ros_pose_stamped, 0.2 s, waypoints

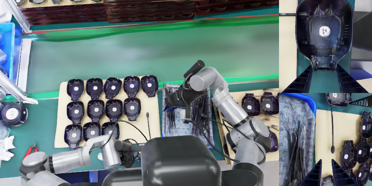R 370 -92 126, -25 46 -85, 1 88 47, 21. L 187 80 21, 1 -35 -94, -100 -6 1, 47. Camera 59 56 1223, 35 -2 -94, -8 -100 0
right_pose: {position: {x: 0.3699, y: -0.0916, z: 0.1259}, orientation: {x: 0.028, y: -0.962, z: -0.243, w: 0.123}}
right_gripper: {position: 0.0209}
left_pose: {position: {x: 0.1873, y: 0.0797, z: 0.0213}, orientation: {x: 0.716, y: -0.676, z: 0.126, w: 0.125}}
left_gripper: {position: 0.0468}

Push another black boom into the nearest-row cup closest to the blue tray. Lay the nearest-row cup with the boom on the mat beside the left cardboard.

right_pose: {position: {x: 0.3698, y: -0.0917, z: 0.1258}, orientation: {x: 0.028, y: -0.962, z: -0.243, w: 0.123}}
right_gripper: {position: 0.0223}
left_pose: {position: {x: 0.1850, y: 0.0797, z: 0.0203}, orientation: {x: 0.715, y: -0.676, z: 0.124, w: 0.127}}
left_gripper: {position: 0.0044}
